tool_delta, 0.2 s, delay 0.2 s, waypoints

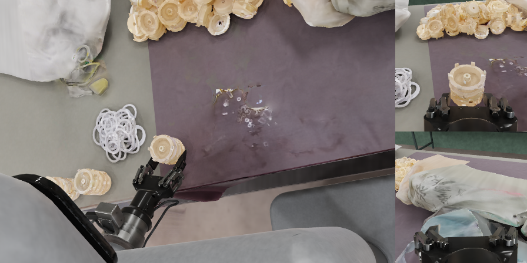R 202 624 244, -39 59 71, 88 2 47, 88. L -516 822 150, 12 57 81, 99 0 -14, 58. Camera 848, -47 86 20, 88 48 0

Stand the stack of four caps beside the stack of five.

R500500500500500500501 L495488494506500496495
